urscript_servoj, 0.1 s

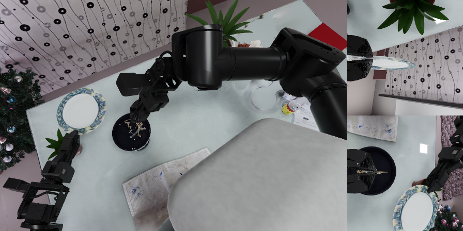R joints -72 -24 71 -111 -44 62 38, 375 125 240, -9 61 -79, 99 14 0, 2. L joints 39 37 28 -114 132 30 9, 408 334 194, 87 -40 -30, 27 -12 95, 3. Camera 152 62 858, 29 -10 -95, -34 -94 0
servoj([-1.2580, -0.4255, 1.2382, -1.9366, -0.7637, 1.0800, 0.6706]) # right
rq_move(251) # right
servoj([0.6834, 0.6455, 0.4893, -1.9977, 2.3084, 0.5191, 0.1517]) # left
rq_move(247) # left

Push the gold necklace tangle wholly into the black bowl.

servoj([-1.2374, -0.4107, 1.2589, -1.9176, -0.7433, 1.0577, 0.6580]) # right
rq_move(255) # right
rq_move(255) # left
